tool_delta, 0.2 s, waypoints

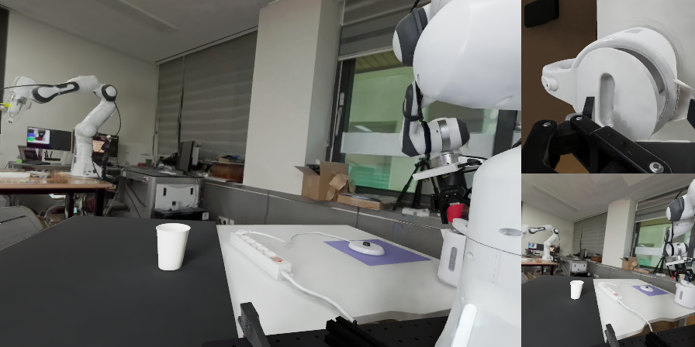R 643 127 802, 12 95 -29, -35 32 88, 87. Camera 311, 0 4 100, 100 -10 0

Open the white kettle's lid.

R500486505500500500501
